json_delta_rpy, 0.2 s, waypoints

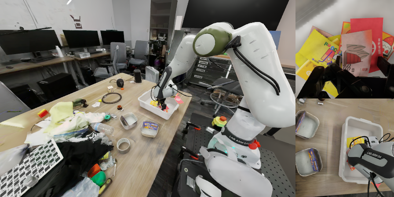R 499 -200 18, 3 -4 -100, -78 63 -4, 74. Camera 276 507 657, 37 -72 -59, -87 -48 3

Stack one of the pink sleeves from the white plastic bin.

{"arm": {"position": {"x": 2.7, "y": -2.7, "z": 0.9}, "rotation": {"roll": -0.3, "pitch": -1.1, "yaw": 0.5}}}
